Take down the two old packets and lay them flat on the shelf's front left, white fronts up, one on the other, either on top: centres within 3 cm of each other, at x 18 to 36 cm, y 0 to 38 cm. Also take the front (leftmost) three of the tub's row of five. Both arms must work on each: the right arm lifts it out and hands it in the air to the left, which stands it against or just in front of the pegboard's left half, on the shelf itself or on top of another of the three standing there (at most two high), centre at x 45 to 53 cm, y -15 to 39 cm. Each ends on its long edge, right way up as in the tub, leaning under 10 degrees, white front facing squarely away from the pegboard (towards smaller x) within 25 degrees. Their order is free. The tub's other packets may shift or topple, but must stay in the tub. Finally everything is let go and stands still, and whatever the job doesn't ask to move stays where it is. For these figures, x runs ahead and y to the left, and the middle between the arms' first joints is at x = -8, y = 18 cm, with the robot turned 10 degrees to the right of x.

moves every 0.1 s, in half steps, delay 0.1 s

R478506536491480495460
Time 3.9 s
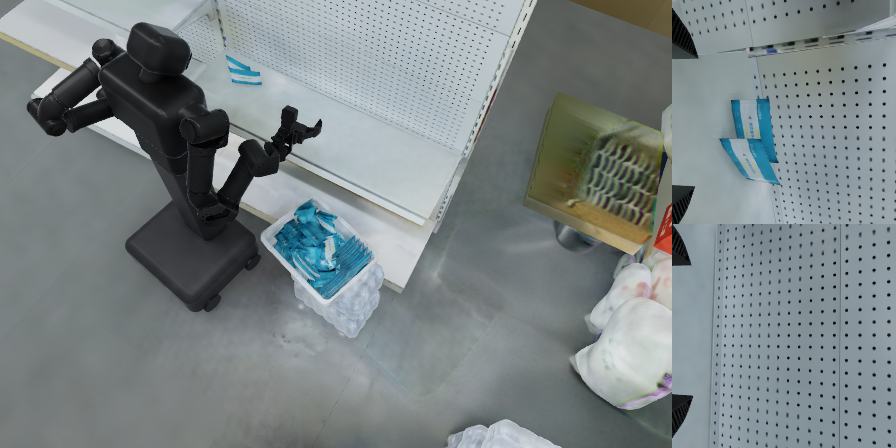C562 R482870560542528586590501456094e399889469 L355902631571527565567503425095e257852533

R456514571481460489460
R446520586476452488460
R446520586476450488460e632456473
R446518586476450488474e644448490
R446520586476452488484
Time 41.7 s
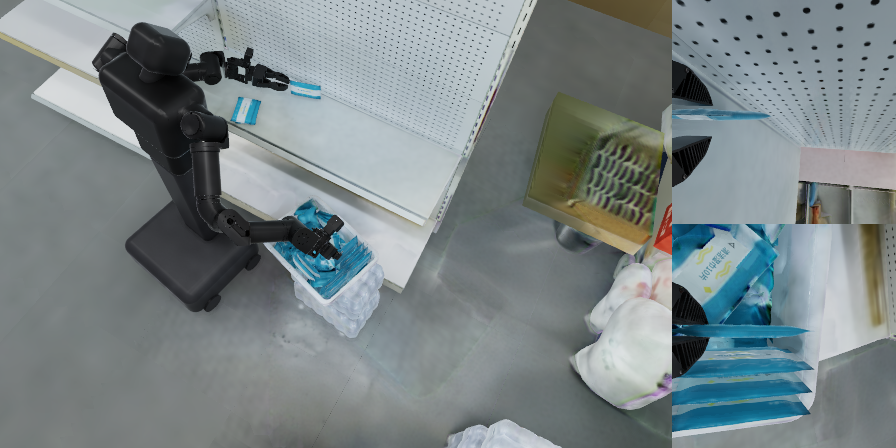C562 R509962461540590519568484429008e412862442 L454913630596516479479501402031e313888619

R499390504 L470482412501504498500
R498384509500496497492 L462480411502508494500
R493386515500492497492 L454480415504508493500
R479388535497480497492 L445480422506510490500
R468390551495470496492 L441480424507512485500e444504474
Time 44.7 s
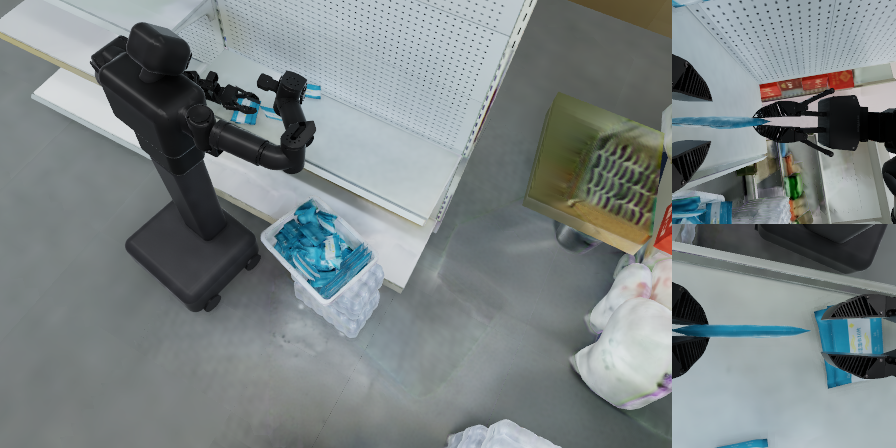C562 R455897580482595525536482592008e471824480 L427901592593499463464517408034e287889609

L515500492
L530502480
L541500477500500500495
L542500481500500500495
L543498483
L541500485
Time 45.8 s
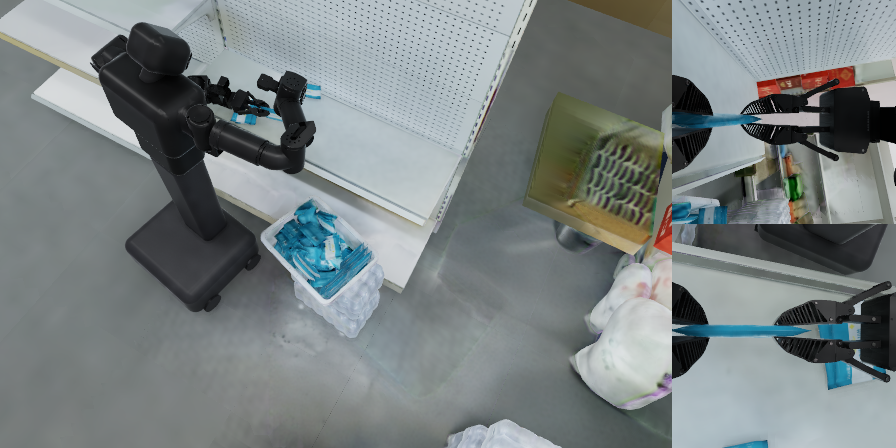C562 R455897580482595525536483592008e471824480 L438901586593498463464518408009e296893607

L502500501499500502492
hold
R499500502500500500516
R499498502500500500516
R504470493500500500514
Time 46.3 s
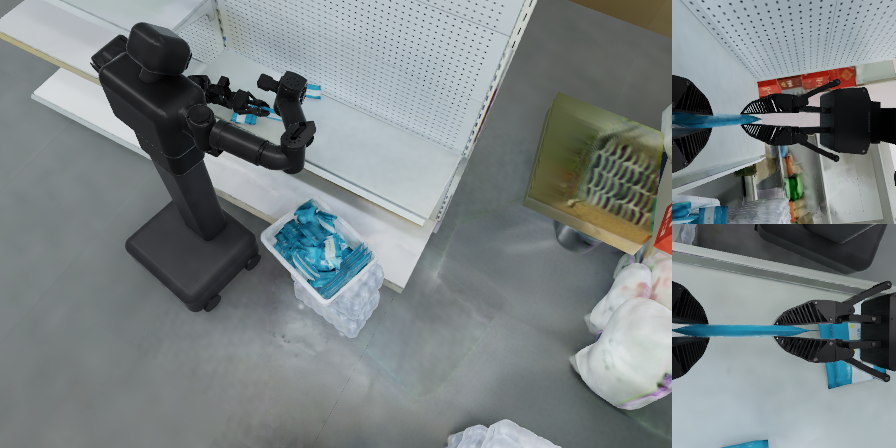C562 R456897580482595525536482592018e470824478 L438902586593499463464517408009e296892607

R510444482500500500506
R525434458501512498500 L493502533497496503492
R534438432503524500500 L486506564495492509492
R541470404504538501500 L479510590497490513492
R545500387504548501500 L477508596494490513492
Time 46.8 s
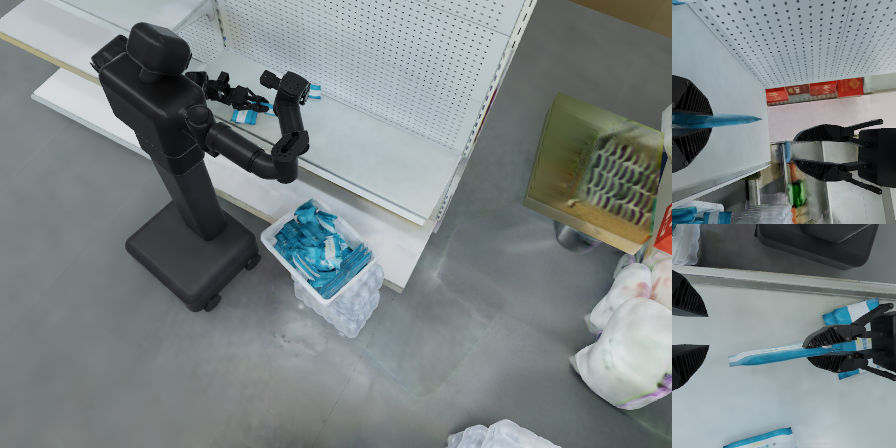C562 R462884569485595529548481586023e463822466 L437903595594502466466513407009e294891609

R543514377503552503500 L476508603494488513492
R542518376505552504500 L478508601494488513492
R542522376505552504500 L479508600495490512492
R542526376505554504500 L479510603497490513492
R540532377505552504500 L485514599498492512492
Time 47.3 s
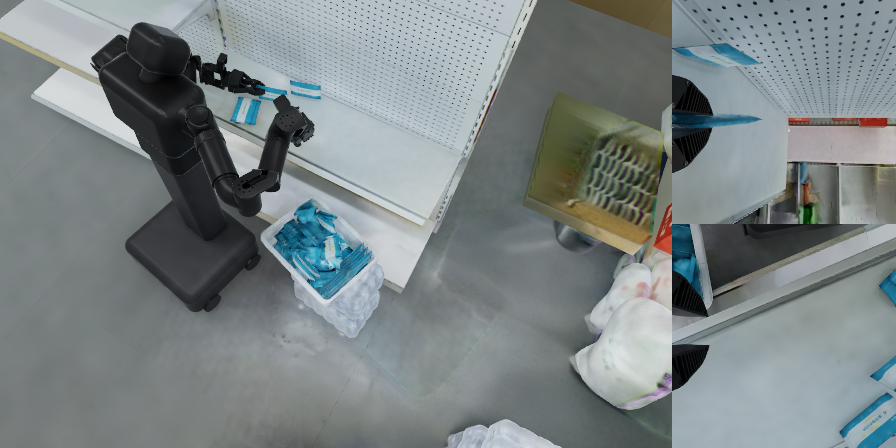C562 R476888534502593538585478549023e434826439 L430906622596513475475502403009e290886616

R539538379505552504500e393522460 L491514594499494507492e511498512
R541546380503552503500e403526473 L498520590499494504492e523504506
R542550384505550504500 L505520588
R541556386505550504500 L524518567
R540560384505550504500 L541514550
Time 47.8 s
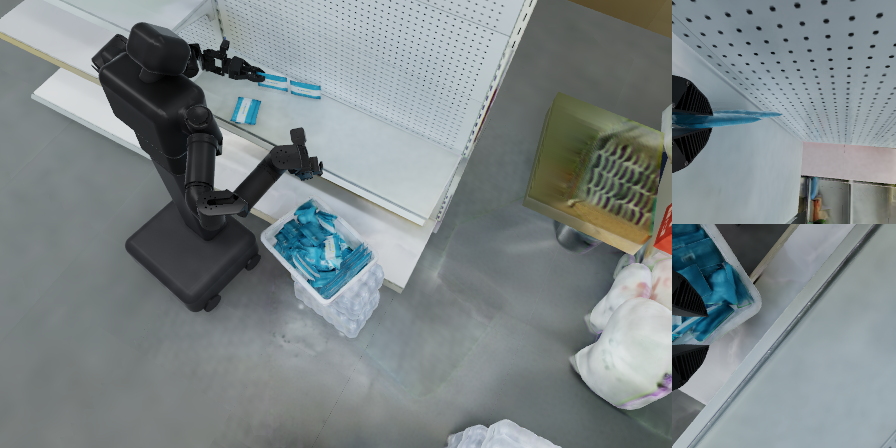C562 R487897506517591537597478509023e412830431 L430911641596517478478500402009e294885620

R536564389505548504500 L553510518
R537568390505548504500 L554506501
R535574393505546504500 L550506490
R535576393506546502500 L543510492
R533578395507546504500 L525516495
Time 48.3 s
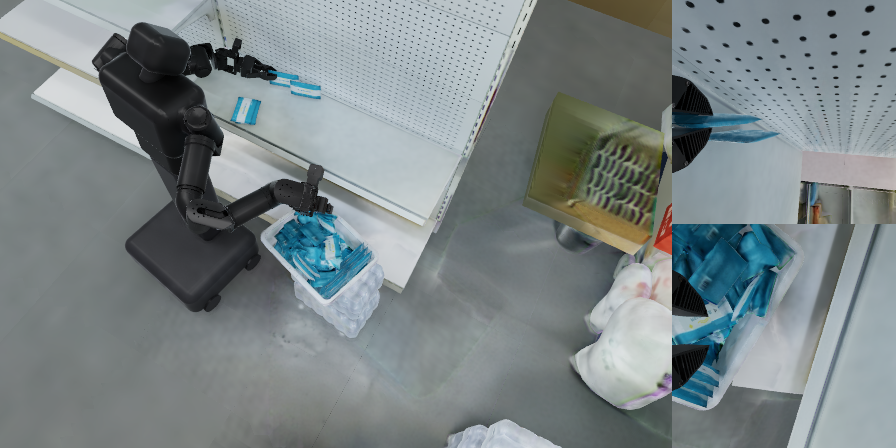C562 R499915475533590530591479463023e402839432 L443913644596517478478500402009e307887621

R535578396506546505500 L510518498
R533586402505542504500 L503514500
R531594411506538502500 L501508498
R520600436505528504500 L500506497
R513602456503520503500 L498506499
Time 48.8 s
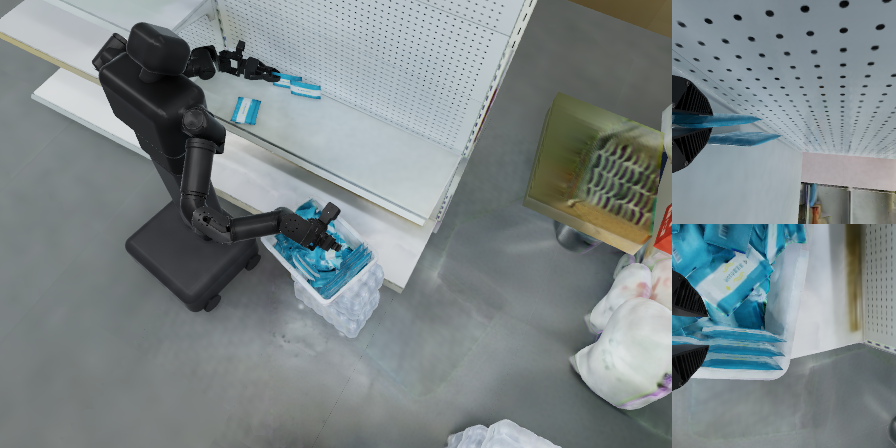C562 R508937451540589521572483433023e404852435 L445915644596516479478500402009e311887620

R507596480502512501500 L498506499
R499594489500506503500 L498506499
R498554499 L498506499
R497520500 L498506499
L498504499
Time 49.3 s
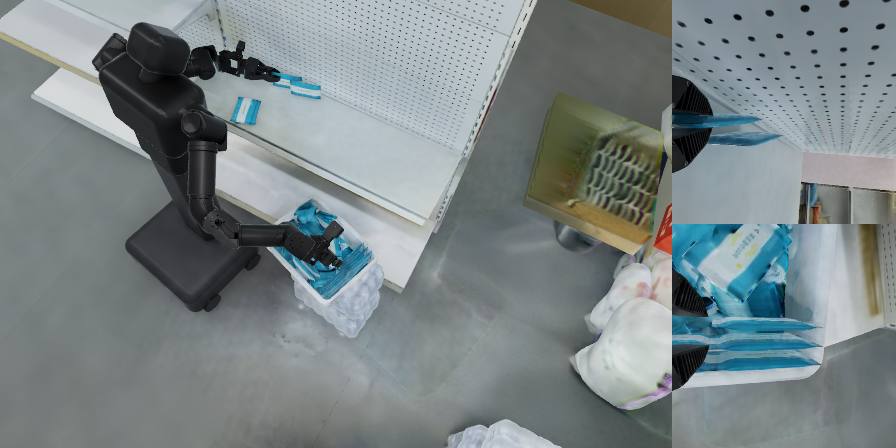C562 R509953447541589519568484429023e408860440 L445915644596516479478500402009e311887620

L498504499
R497504503 L498504499
R497504503 L498504499
L498504499
L498504499
L498504499
R502522501 L498504499500500500516
R503544503 L498504499500500500516
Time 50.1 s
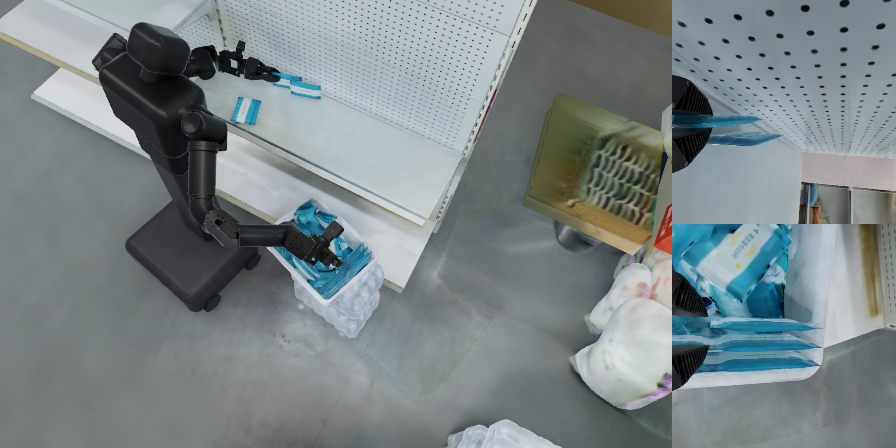C562 R509955448541589519568484429023e409861440 L445915644596516479478500402011e309887620

R500552503 L479502503500500500513
R500548503 L460490511500500500506
R504542508 L449488517
R505536512 L450488516
R510522522 L473490511
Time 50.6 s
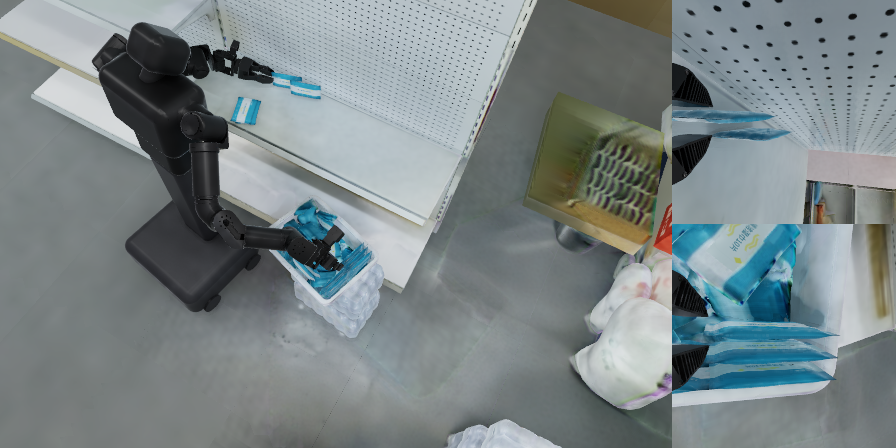C562 R510966449541589519568484429023e412866444 L437916645596518478478500402024e304886620

R515508526 L493490505
R520502530 L502488501
R518502531 L502490504
R510500522501498498477 L502490504
R504498508501498498477 L502490504
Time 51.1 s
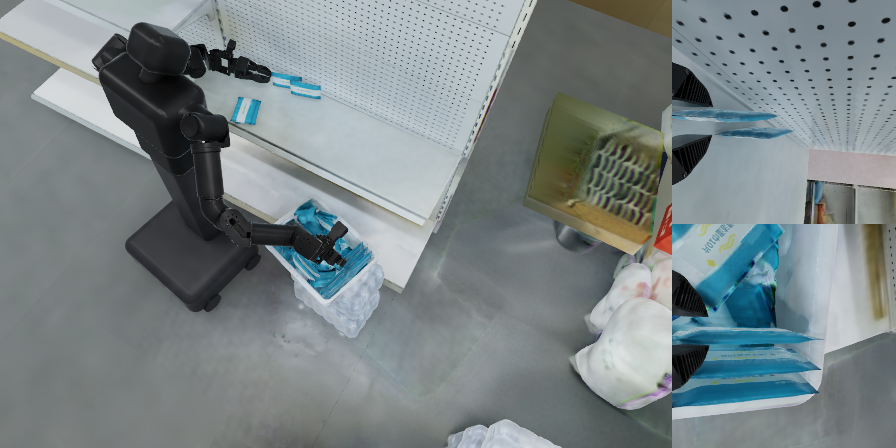C562 R514968455541589519569484429016e415868446 L434916646596518478478500402024e301886621

R499500502500498500485 L500492503
R497500500500500500492 L502496501
R497500500500500500492
R498500499500500500492
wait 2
R496466502 L494492476498500499510
R495432503 L489486451500500500510
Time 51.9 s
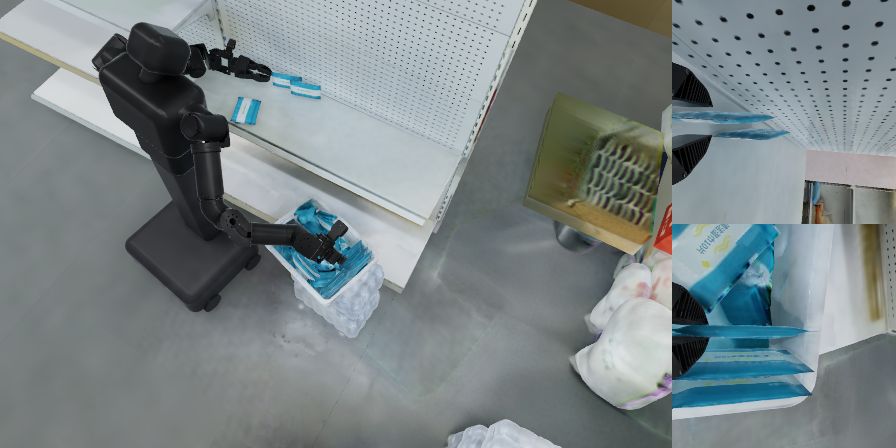C562 R513966455540590519569484429008e414866445 L435914645596516479478500402026e299886620

R501400508 L483484431501502498508
R501386508 L482482422
R497382513498494499492 L483486415501504498500
R493386520498490499492 L484484413504506495500
R480388543497478497492 L485484415504508493500
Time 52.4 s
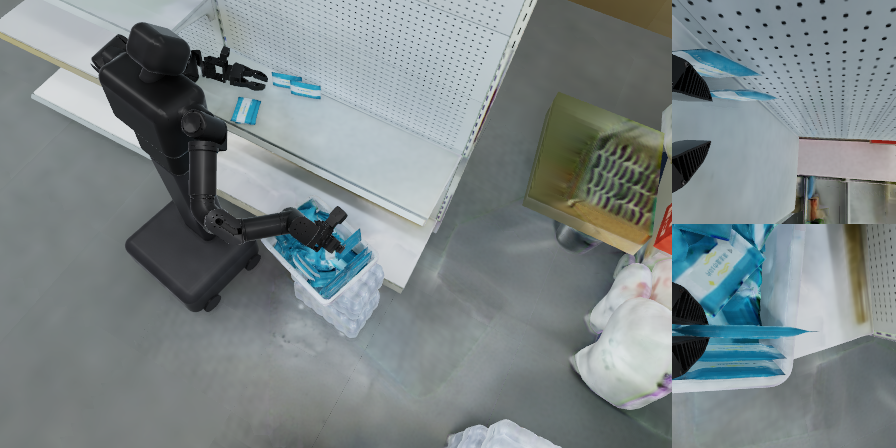C562 R511939458539590520571484431008e408855438 L431909627596514478477503403034e291887615

R466390563497468497492 L485484415505510491500
R454398576497458497492 L487486416506512490500
R451404584495452496492 L490486416505512488500e489512467
R449408585493452496492 L490486416506512487500e491514464
R450408588494452498492 L490482416504512485500
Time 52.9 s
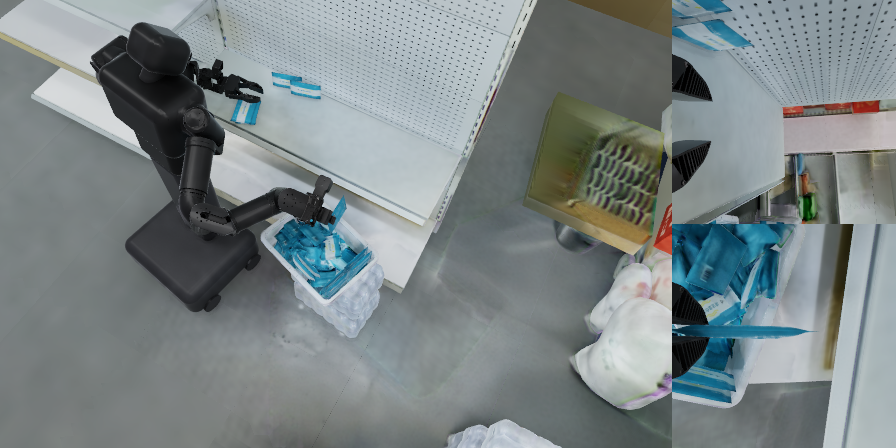C562 R498914478531590530591482462008e404841432 L428904606595505469469512406034e287888610

R450414594495450496492 L490484421505510488500
R450418597494448495492 L493486424505510488500
R448432605495448496492 L496492455502506494500
R450442612495448496492 L497500485
R448456618494446498492
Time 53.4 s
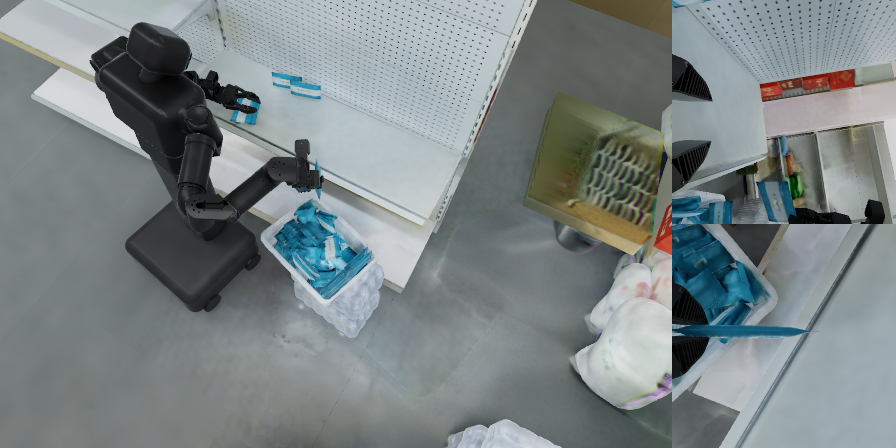C562 R484895504516591538598480508008e409831431 L427901593593499463464517408034e286890605

R450464622494444495492
R450476625495446496492e596498523
R450484628495446496492e613502537
R452494629497448497492
R452502629496448499492
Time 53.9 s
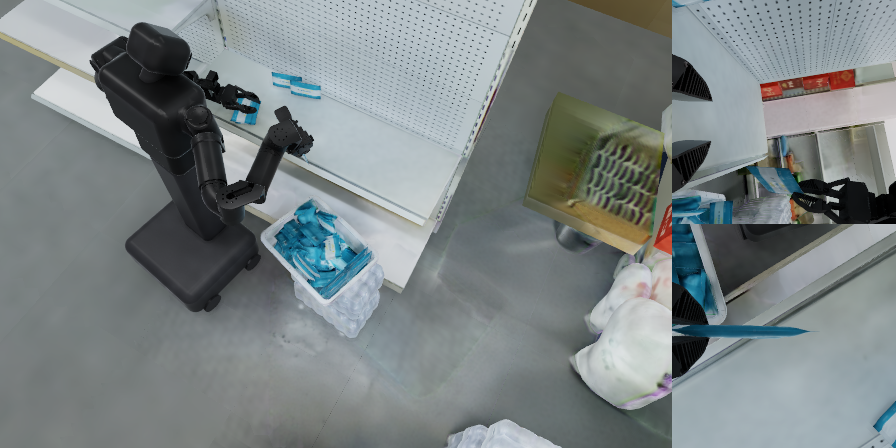C562 R471890536499593537582479554008e434828440 L427901593593499463464517408034e286890605

R453510628496450499492
R457514629497452497492
R459518627496452499492
R460522626496452499492
R468520606497460497492
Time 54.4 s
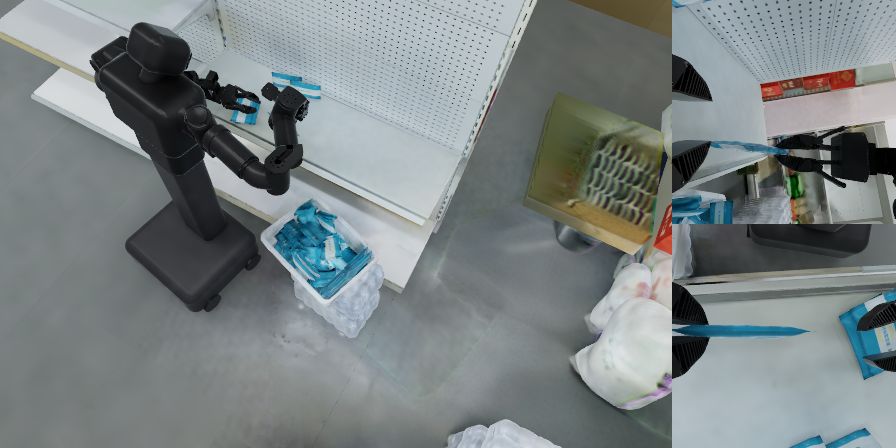C562 R459894569485594529549481585008e462824464 L427901593593499463464517408034e286890605

R473518585496468499492
R490510546498484499492
R500504513
hold
hold
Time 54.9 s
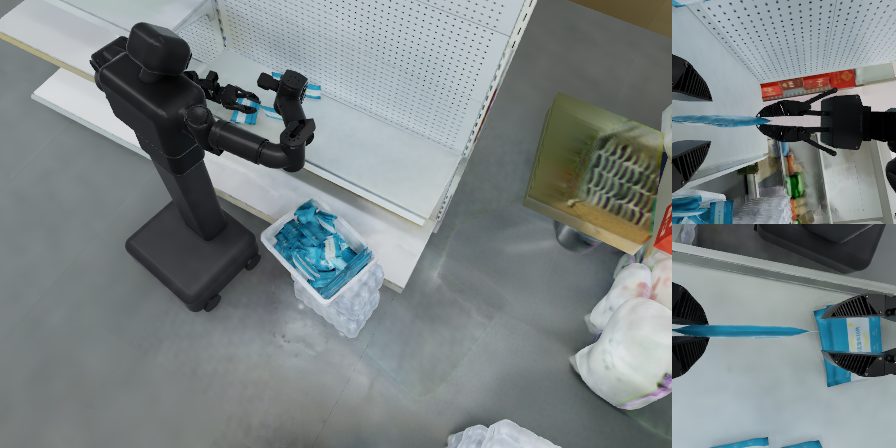C562 R456896580482595525537482591008e471822480 L427901593593499463464517408034e287891605

hold
L516502490
L534504481
L544500479498500499495
L544498482498500499495
L543498483
L540498487
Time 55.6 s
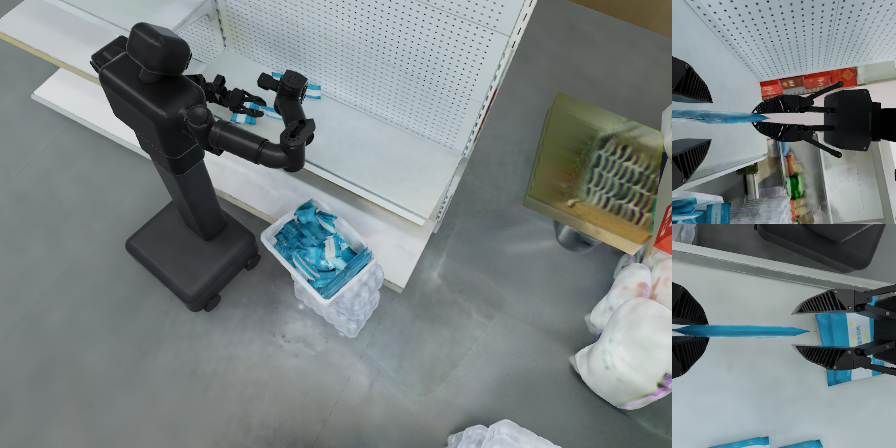C562 R456896580482595526537482591008e471822480 L436902588593499463464517408030e293893603

L524498494500500500471
L507498498500500500471
L502498501501500498480
L501496498501500498491
L501496498500500500491
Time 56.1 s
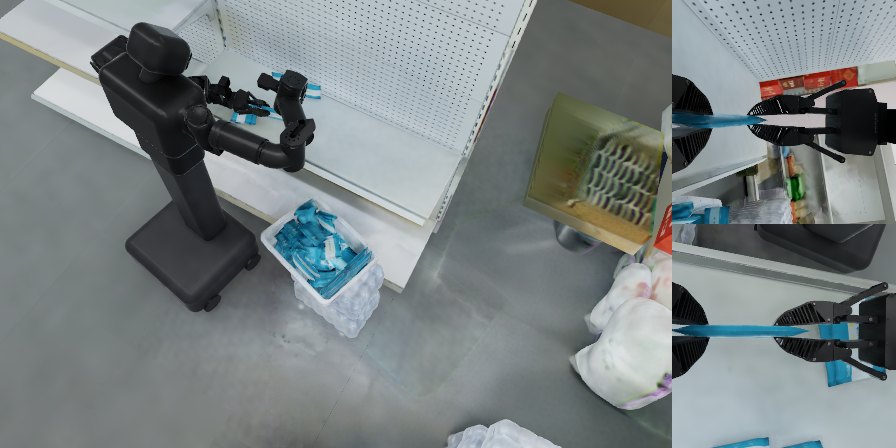C562 R456896580482595525537482591008e471822480 L439902587593500463464517408010e297894603

L501496498500500500492
hold
hold
R499498502500500500516
R499498502500500500516
R504474495500500500513
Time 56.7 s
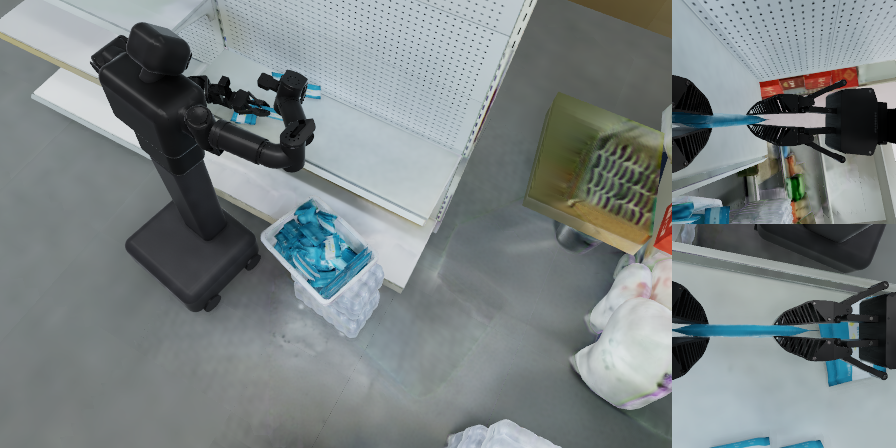C562 R456896580482595526537482591018e470822479 L439902587593500463464517408009e296894603

R507452488500500500506
R522434480500500500540 L482504534497498503492
R530428470500500500540 L462506567496494507492
R548438467501502498537 L451510592497490510492
R555454463500502500520 L448510593495492512492
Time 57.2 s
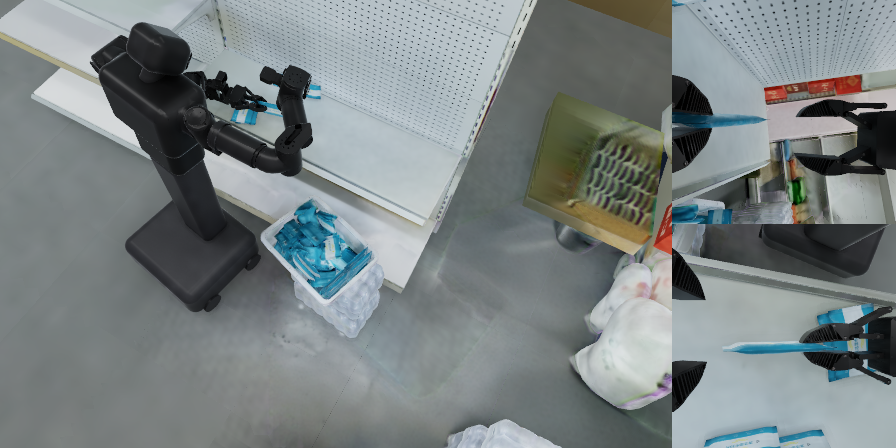C562 R462881574482595525536483592060e468820473 L433902597594502466466513407009e291891606

R563466459500502500509 L447512597495492512492
R566470459 L447510597497490510492
R561474462 L447510597497490510492
R555478465 L446510596495490512492
R532488480 L448512600495490512492e470476511
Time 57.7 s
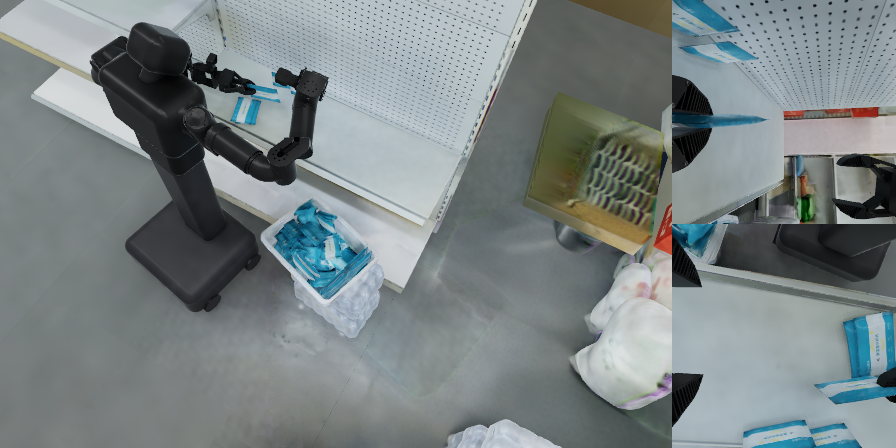C562 R476874564482595525536483592069e464821466 L420904621596509473472505404009e281884613

R514496493 L449514598495492512492e474480509
L456516599497492510492
L463518600498492509492
L480520598498494506492
L493520596
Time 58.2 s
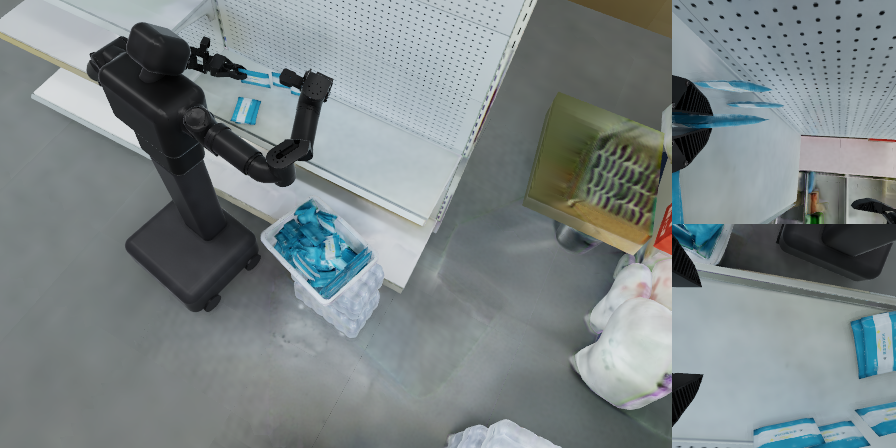C562 R478873563482595526537483591069e464821465 L410908645596516477477500403009e279880617

L516518581
L533520567
L550516531
L557508506
L553508492
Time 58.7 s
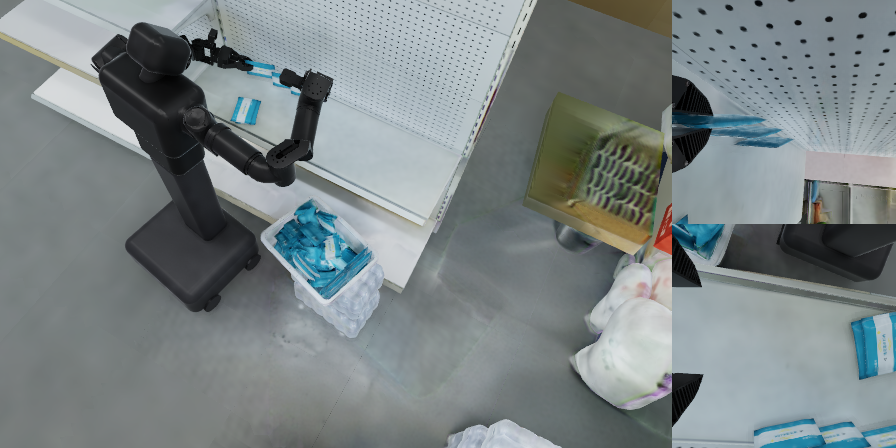C562 R478873563482595525537483591069e464821465 L417912657596516478478500403009e290883621

L546512492
L527518496
L511520499
L503514503
L502506501
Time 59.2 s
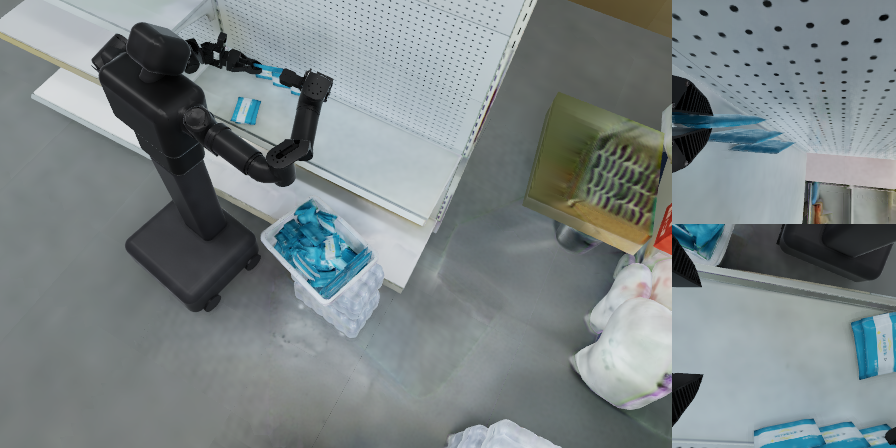C562 R478873563482595525537483591069e464821465 L425916655596516478478500403009e298885620

hold
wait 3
L500502500
L500504500
L500504500500500500516
L498502499500500500516
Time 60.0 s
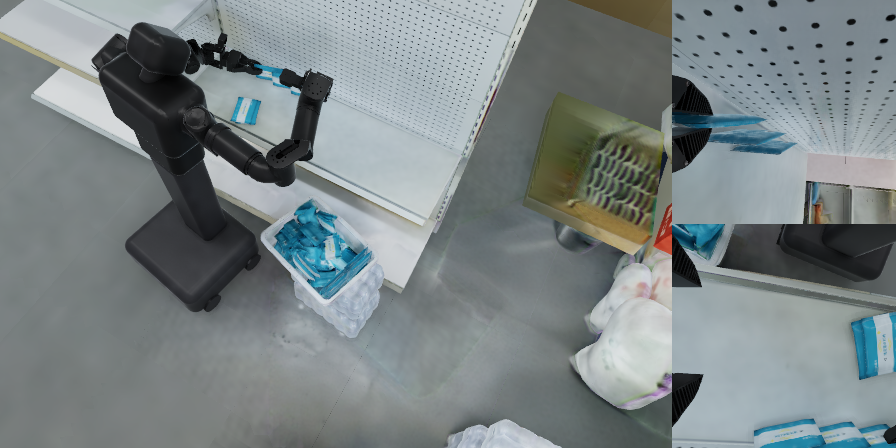C562 R478873563482595525537483591069e464821465 L425916656596516478478500403010e298885620

L479500503500500500514
L458500509500500500506
L444498508502498501528
L444496498500498500527
L456492466499500502520
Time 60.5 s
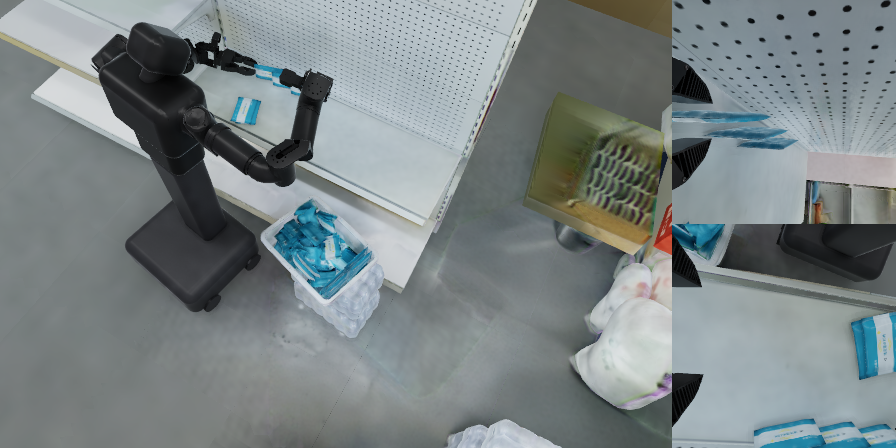C562 R478873563482595525537483591069e464821465 L416915656596516478478500402043e290884619

L466490438499500502508
L472486422
L472490419
L475488427
L476490433
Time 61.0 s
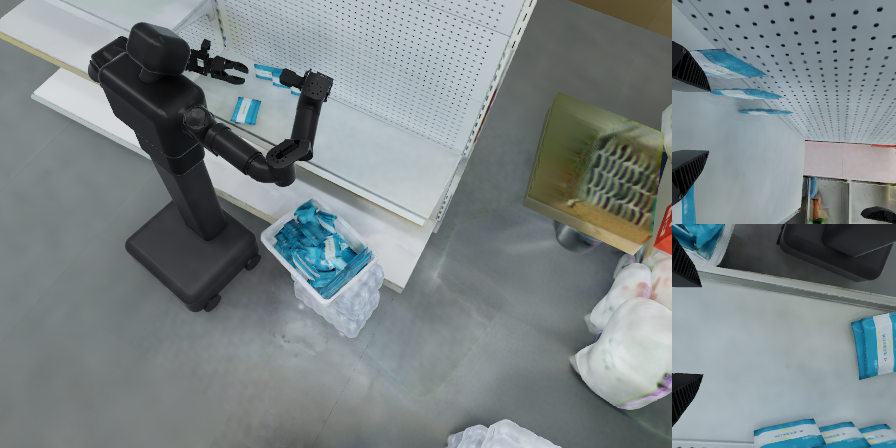C562 R478873563482595525537483591069e464821465 L410911640596516478478500402050e278881615

L484494463
L492502488e492502488
Le499506492
hold
hold
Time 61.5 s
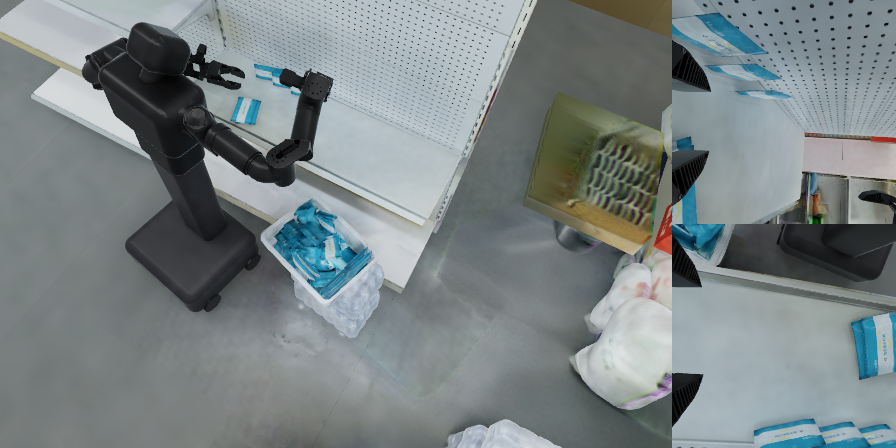C562 R478873563482595525537483591069e464821465 L407910634596516478478500402050e273880612

hold
hold
hold
hold
hold
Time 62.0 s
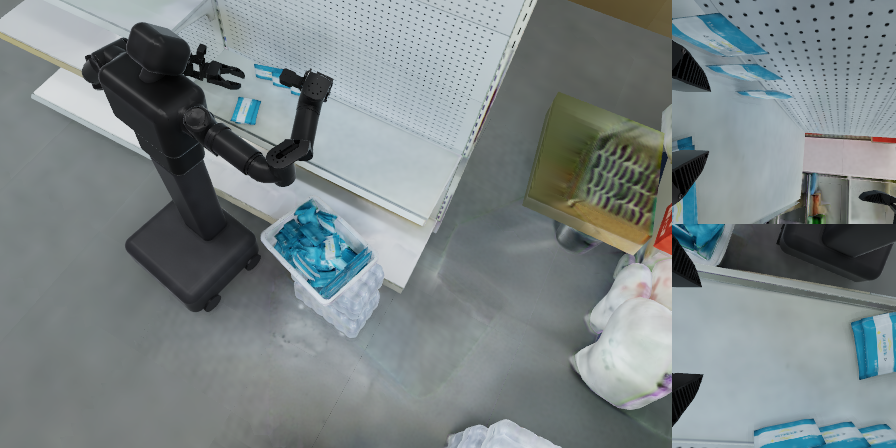C562 R478873563482595525537483591069e464821465 L407911634596516478478500402050e273880612

hold
hold
hold
hold
hold
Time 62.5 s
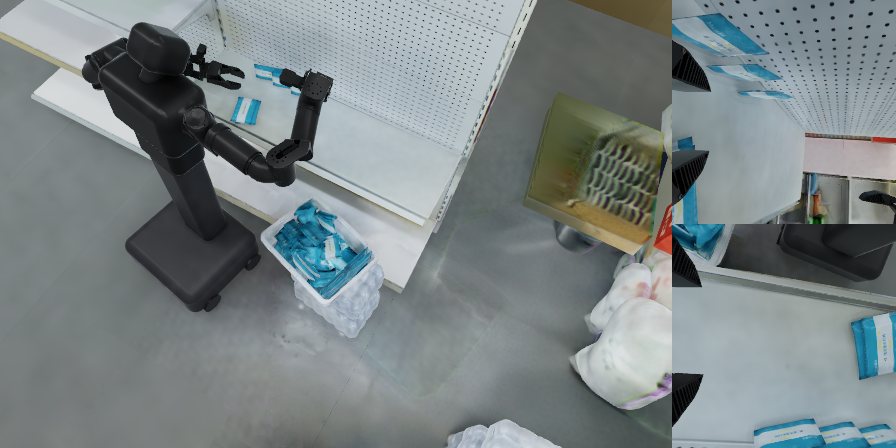C562 R478873563482595525537483591069e464821465 L407911634596516478478500402050e273880612

hold
hold
hold
hold
hold
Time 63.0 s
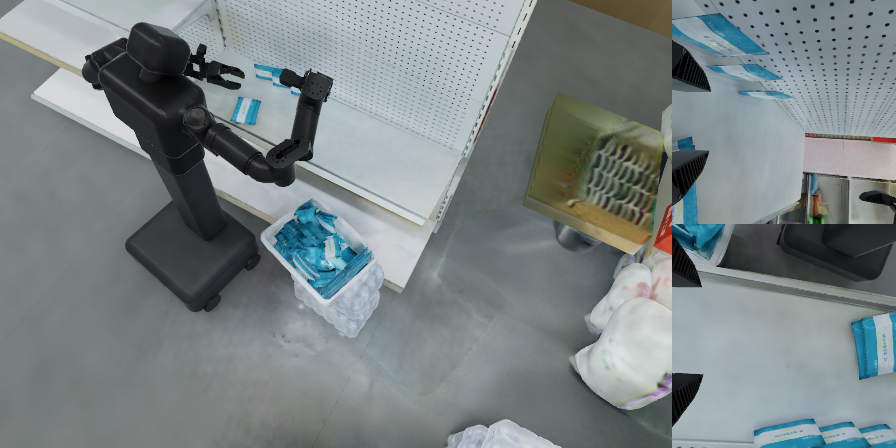C562 R478873563482595525537483591069e464821465 L407911634596516478478500402050e273880612

done
